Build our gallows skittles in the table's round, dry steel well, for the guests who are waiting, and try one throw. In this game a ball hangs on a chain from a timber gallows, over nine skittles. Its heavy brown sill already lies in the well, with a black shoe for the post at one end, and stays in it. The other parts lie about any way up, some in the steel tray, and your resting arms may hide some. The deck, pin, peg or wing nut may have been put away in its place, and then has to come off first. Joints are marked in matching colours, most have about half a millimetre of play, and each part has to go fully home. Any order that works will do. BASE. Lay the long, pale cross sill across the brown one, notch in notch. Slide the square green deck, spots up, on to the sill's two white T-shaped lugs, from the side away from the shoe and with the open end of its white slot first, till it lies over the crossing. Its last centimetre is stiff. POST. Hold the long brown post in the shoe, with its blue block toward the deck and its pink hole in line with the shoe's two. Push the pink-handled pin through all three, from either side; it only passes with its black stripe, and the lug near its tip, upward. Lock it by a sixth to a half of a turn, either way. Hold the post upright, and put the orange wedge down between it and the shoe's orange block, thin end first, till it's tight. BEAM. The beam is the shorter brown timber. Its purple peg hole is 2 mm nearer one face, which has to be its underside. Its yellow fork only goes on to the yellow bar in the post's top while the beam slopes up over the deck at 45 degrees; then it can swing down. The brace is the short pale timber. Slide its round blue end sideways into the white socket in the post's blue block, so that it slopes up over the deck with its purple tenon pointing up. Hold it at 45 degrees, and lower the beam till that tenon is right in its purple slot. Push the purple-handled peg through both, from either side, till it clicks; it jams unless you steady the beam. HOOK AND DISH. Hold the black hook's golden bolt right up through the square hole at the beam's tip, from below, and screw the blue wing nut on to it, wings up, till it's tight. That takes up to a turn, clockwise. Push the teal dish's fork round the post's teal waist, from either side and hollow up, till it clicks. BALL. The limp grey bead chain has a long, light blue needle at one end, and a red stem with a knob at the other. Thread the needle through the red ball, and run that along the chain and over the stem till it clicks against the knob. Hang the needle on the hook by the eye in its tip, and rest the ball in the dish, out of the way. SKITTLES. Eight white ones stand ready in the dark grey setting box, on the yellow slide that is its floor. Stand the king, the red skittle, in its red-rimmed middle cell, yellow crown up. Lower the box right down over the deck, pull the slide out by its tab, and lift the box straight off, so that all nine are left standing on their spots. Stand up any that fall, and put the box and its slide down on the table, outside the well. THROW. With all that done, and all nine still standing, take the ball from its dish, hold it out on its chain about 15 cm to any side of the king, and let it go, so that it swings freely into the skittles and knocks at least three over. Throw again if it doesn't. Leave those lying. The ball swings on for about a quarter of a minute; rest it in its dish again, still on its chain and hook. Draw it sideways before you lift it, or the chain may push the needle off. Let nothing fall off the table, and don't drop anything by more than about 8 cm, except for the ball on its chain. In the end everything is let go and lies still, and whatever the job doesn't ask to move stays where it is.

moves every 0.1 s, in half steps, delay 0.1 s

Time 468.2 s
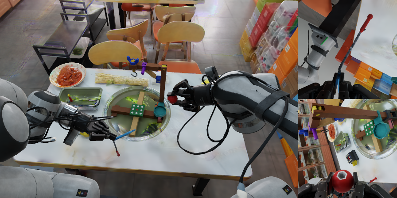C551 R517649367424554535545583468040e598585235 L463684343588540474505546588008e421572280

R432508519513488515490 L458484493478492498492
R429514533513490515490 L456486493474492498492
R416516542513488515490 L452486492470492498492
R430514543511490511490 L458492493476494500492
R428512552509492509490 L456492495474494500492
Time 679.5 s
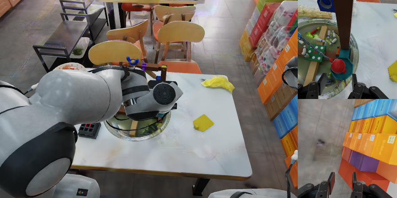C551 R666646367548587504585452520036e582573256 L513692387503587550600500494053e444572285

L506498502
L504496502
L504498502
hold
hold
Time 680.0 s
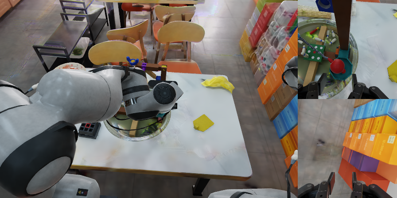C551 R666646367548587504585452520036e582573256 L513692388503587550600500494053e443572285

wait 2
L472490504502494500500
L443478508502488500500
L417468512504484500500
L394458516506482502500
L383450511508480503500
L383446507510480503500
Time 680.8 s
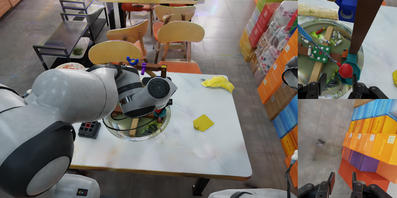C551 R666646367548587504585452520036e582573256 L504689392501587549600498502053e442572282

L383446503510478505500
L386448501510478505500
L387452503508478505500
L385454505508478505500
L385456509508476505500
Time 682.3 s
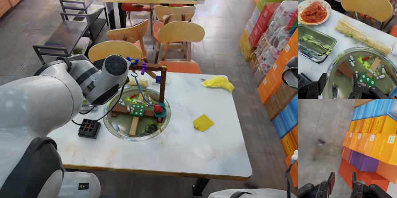C551 R666646367548587504585452520036e582573256 L452674407478583552591499541053e440572270

L390478523508474507500
L390484523508474507500
L392490526506474506500
L393498528506474504500
L395504530504474504500
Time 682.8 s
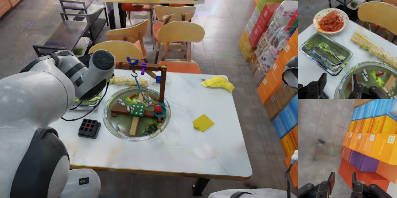C551 R666646367548587504585452520036e582573256 L431672412467580550584500554053e441572273

L403508529504476502500
L428506522504482502500
L438506519504486502500
L447504516504488502500
L449504514504488502500
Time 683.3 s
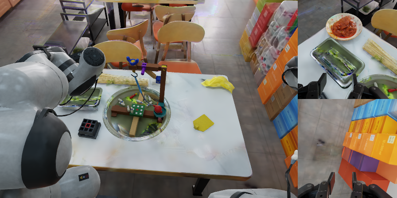C551 R666646367548587504585452520036e582573256 L420673415462579547579501561053e440571278

L453502512504490500500
L459502511504490500500
L465500511506492500500
L469500510506492502500
L471500510506494502500
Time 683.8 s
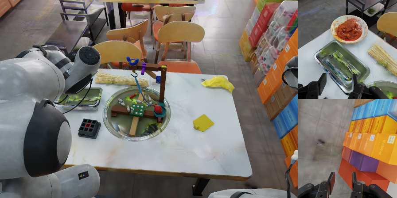C551 R666646367548587504585452520036e582573256 L414674416460579546576501565053e439571281

L471500508504494500500
L471500508504494500500
L475500506504494500500
L481498507
L488498505
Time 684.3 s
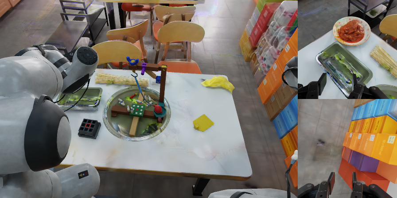C551 R666646367548587504585452520036e582573256 L411675417459579546575500566053e439571283

L490496505
L490496503
L490496503
L490498501
L492498501
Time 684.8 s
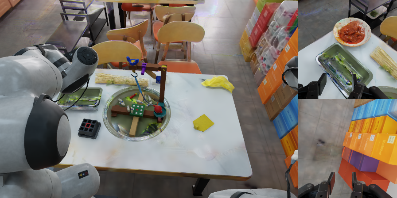C551 R666646367548587504585452520036e582573256 L410674417458578546574500567053e438571283

L496500502
hold
hold
hold
hold
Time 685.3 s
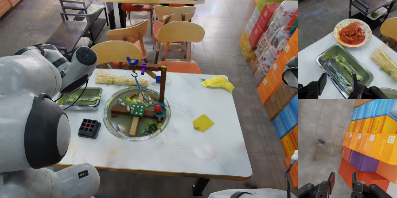C551 R666646367548587504585452520036e582573256 L410674417458578546574499567053e438571283

hold
hold
hold
hold
hold
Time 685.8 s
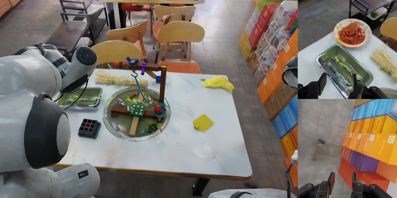C551 R666646367548587504585452520036e582573256 L410674417458578547574499567053e438571283

hold
hold
hold
hold
hold
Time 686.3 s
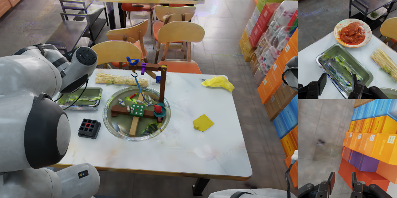C551 R666646367548587504585452520036e582573256 L410674417458578547574499567053e438571283

done
